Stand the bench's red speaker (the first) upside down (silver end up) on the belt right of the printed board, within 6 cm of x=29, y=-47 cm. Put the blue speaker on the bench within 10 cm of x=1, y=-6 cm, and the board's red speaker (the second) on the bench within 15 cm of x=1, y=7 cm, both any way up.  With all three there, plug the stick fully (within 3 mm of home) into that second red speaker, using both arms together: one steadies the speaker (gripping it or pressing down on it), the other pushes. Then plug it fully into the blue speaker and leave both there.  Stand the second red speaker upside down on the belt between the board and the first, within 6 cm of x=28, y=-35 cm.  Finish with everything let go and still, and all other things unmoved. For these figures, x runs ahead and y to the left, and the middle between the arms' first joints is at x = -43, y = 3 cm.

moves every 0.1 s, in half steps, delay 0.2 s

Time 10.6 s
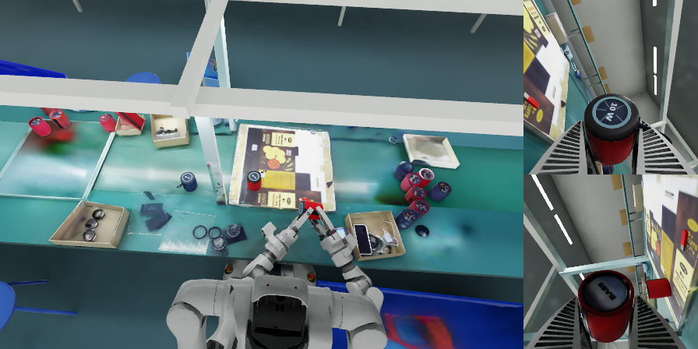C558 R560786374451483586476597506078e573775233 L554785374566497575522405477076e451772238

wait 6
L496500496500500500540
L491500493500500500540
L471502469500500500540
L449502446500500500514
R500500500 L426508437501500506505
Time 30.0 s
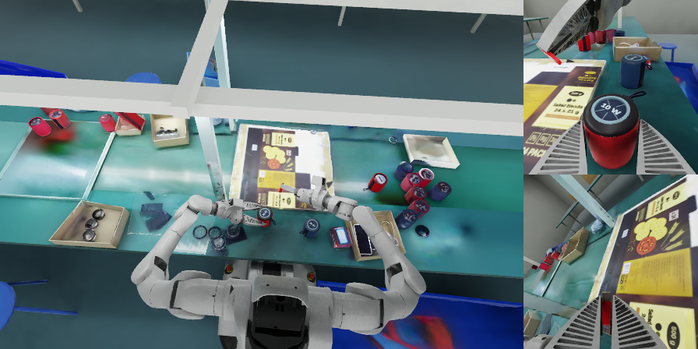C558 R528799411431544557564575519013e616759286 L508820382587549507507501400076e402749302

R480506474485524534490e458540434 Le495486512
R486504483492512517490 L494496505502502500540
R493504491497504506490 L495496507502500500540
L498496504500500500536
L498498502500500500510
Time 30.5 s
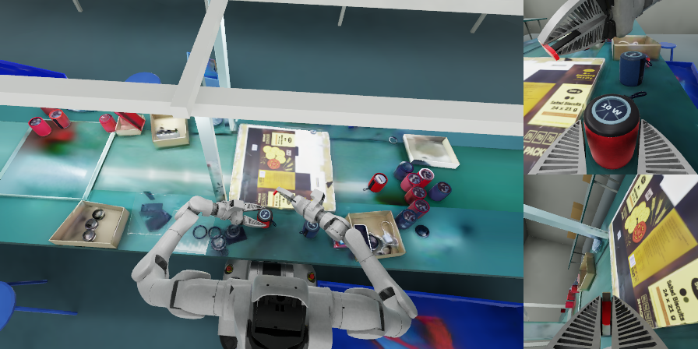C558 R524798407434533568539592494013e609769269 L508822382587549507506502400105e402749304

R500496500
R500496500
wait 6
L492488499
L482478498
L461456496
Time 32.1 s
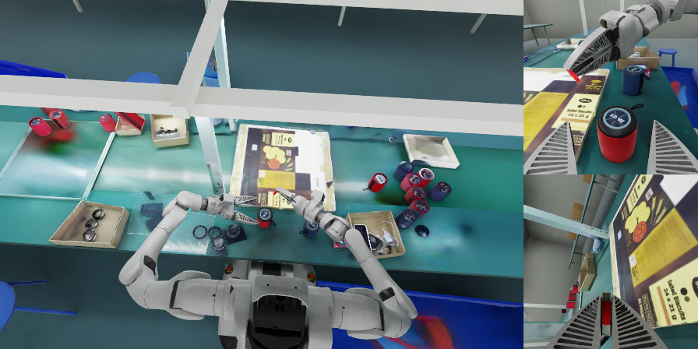C558 R524798407434532568539592494013e609769269 L499807384589545510510502401109e396742298

L546504516483446465465
L556504515482446461478
L556500517483446463468
L552494521485448463481
L539494512487462473482
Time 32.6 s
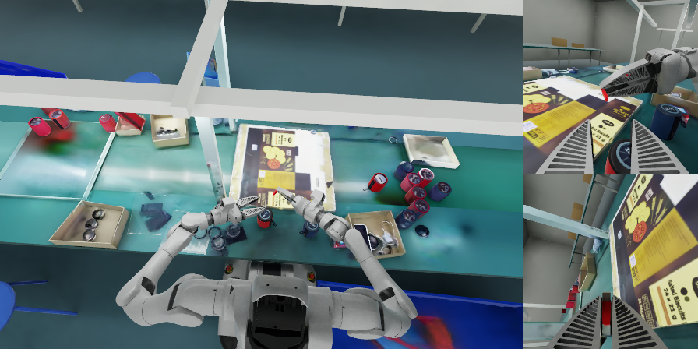C558 R524798407434532568539592494013e609769269 L507802392586524545550484415051e396748283

L529492507492474481494
L514492505497486490500e526528474
L506496499500496496500e515514485
hold
L500504498
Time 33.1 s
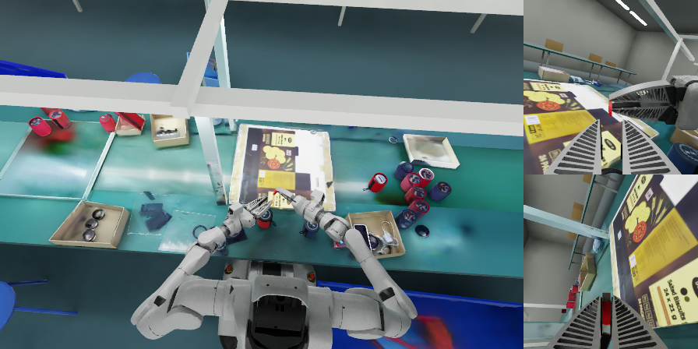C558 R524798407434532568539592494013e609769269 L513800395575513564565468431028e404760272

L500506498
L500506498
hold
hold
hold
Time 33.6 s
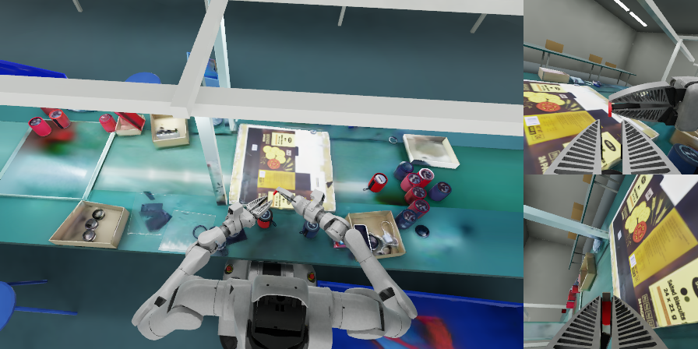C558 R524798407434532568539592494013e609769269 L514800395575513565565468431028e405760272

hold
L507498507
L513496515
L522492526
L529492533
L527490532
L523490528
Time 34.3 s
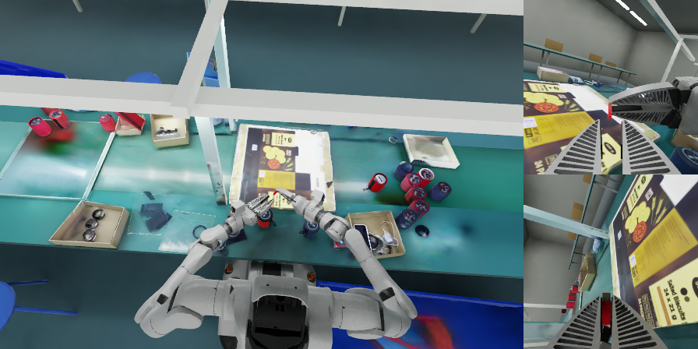C558 R524798407434532568539592494013e609769269 L517800399575514564565468431028e407762275

L516492521
L511494515
L507496509500500500481
L504498504500500500481
L502500502500500500484
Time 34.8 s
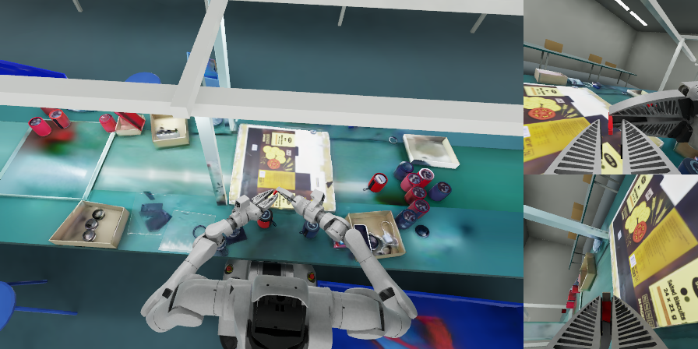C558 R524798407434532568539592494013e609769269 L521798403575514564565468431022e409764279

L502500500500500498493
L502500500500500498494
L502498500500500500494
L502498500500500500494
hold
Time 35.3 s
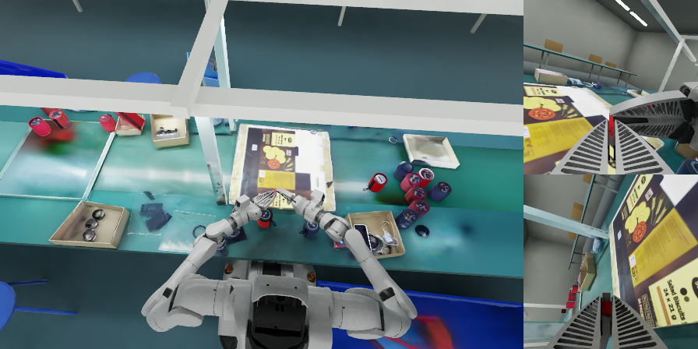C558 R524798407434532568539592494013e609769269 L521799403575513564565468431006e410764279

hold
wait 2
R500500500500500500514
R500500500500500500509
R500500498500500500507
hold
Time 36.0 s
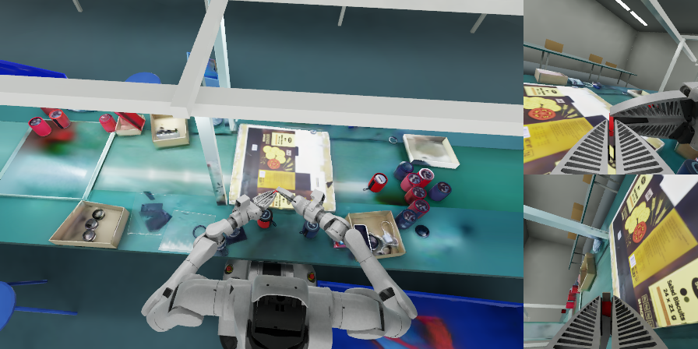C558 R524798407434532568539592494017e609769269 L521799403575514565565468431006e410764279

hold
hold
R506498495500500500519
R509496491500500500519
R512496477508488495516
R515498464513478491507
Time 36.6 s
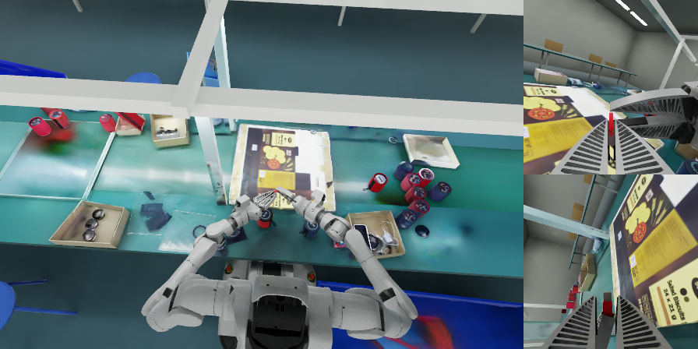C558 R524797406434532568539592494033e610768269 L521799403575514564565468431006e409764279

R509512465526460480513 L487496489
R495518470536448475511 L474492478
R492518479540442472517 L453496450500502504494
R493512485542442474512 L439498429499502506494
R493508491542442474517 L440514411497506512494
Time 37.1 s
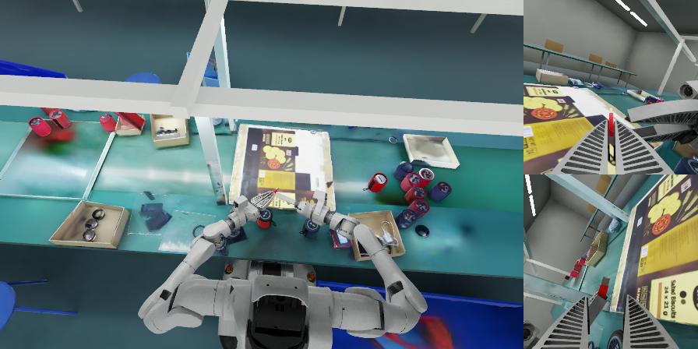C558 R523800397417528548547582533058e616762277 L516797400575514564565469431006e405760275

R491504493542444474512 L446530398495508516494
R489500495544444476517 L448536394494510519494
R488496497546442476512 L450538394494510519494
R488498497546442476517 L452544396494510521494e472434440
R486496499546442478512 L454552398494512525494e479438444
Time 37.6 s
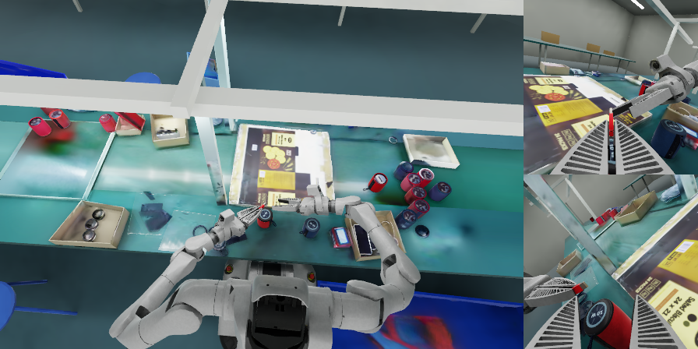C558 R520805390408536515534555576081e614757296 L502800381576524561565475428006e395746262

R484500495546442476517 L460570409491514529494
R484500495546442476512 L464586417489516535494
R483500493544442478517 L474582440493514531494
R483502492542444478512 L482576457494510527494
R486500495533458483510e486460545 L495560484497506516494
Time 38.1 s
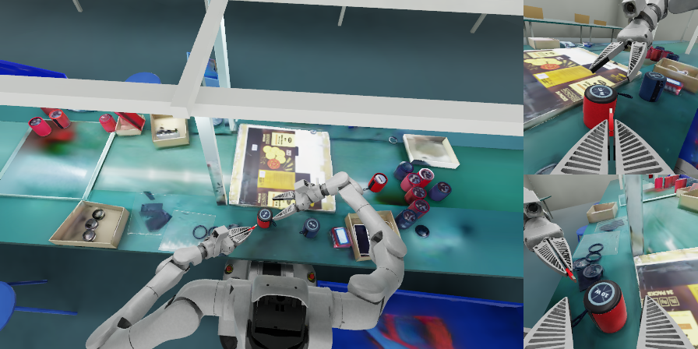C558 R517809385418556486495517598106e606751314 L492814361574544551561487422006e389733255

R490498499523472488505e497462532 L502546500499502506494
R499492512514488495500 L499526514
R501492512506496499500 L499514516
R503502506 L501504512
R502502502e509486505 L499500508
